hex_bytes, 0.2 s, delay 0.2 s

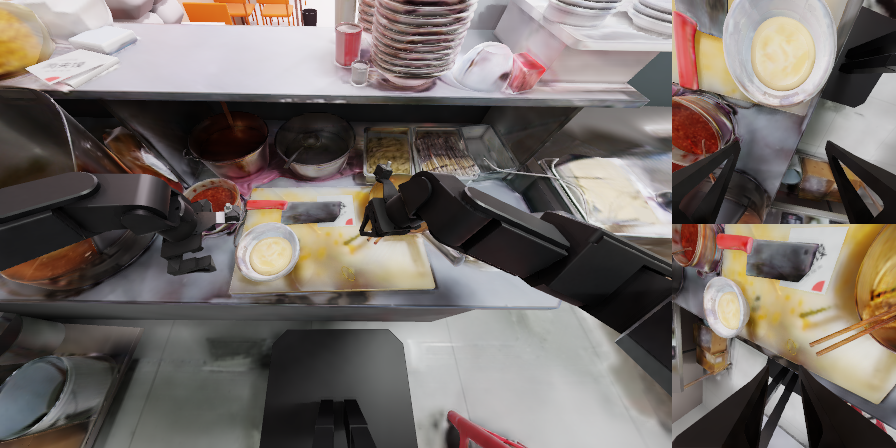R 80 410 225, -44 89 8, 87 40 29, 34. L -267 428 191, 7 100 2, 28 -1 -96, 99. Base. Camera 596, 1 86 51, 100 -1 0

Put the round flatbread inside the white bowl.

800800800800800800A78800800800800800800000800800800
